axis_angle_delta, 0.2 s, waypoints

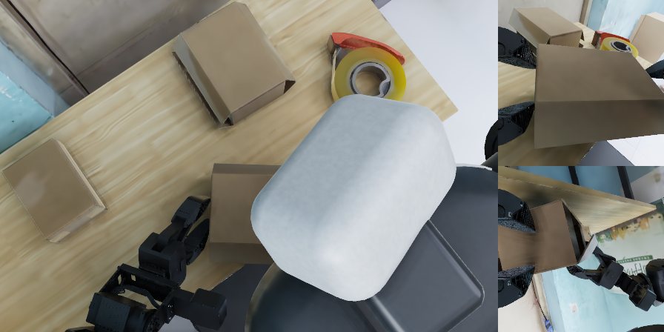R 114 -59 103, 66 75 -2, 21 -16 97, 45. L 230 96 108, 25 -72 -64, -55 44 -71, 45. Camera 107 97 1159, 13 -10 -99, -60 -80 0

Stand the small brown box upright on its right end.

right position: 0.6 0.2 0.7; rotation: 0.53 -0.74 0.42 0.9; gripper: 4.3
left position: -0.8 -1.0 0.8; rotation: -0.81 0.12 -0.58 2.0; gripper: 4.4
